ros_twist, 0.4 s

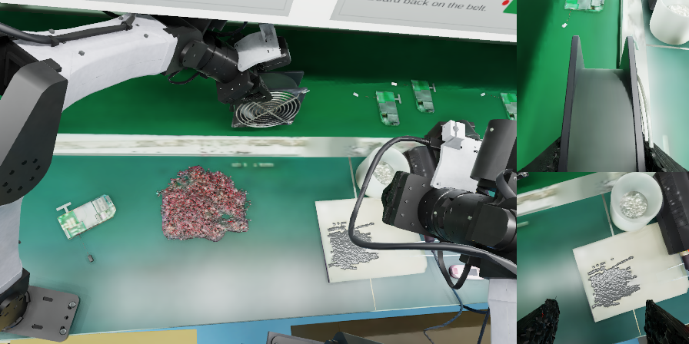R 230 -264 234, 44 0 -90, -2 -100 -1, 57. L 424 -47 133, 22 -75 -62, -95 -32 5, 41. Camera 5 3 718, 40 -11 -91, 18 -96 19

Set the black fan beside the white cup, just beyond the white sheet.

right_twist: {linear: {x: 0.000, y: 0.000, z: 0.000}, angular: {x: 0.00, y: 0.00, z: 0.00}}
right_gripper: {position: 0.056}
left_twist: {linear: {x: -0.055, y: -0.100, z: -0.003}, angular: {x: 0.01, y: 0.00, z: -0.09}}
left_gripper: {position: 0.000}
